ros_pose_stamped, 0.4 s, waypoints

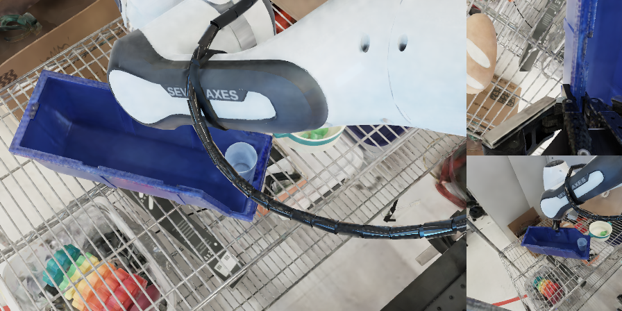R 762 155 140, 11 10 -99, -63 78 1, 9. Camera 340 332 864, 35 -26 -90, -60 -80 0
pose: {position: {x: 0.7622, y: 0.1552, z: 0.1404}, orientation: {x: -0.332, y: 0.940, z: 0.027, w: 0.068}}
gripper: {position: 0.0090}

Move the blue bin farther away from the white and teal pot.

pose: {position: {x: 0.7189, y: 0.3016, z: 0.1415}, orientation: {x: -0.493, y: 0.867, z: 0.038, w: 0.064}}
gripper: {position: 0.0003}
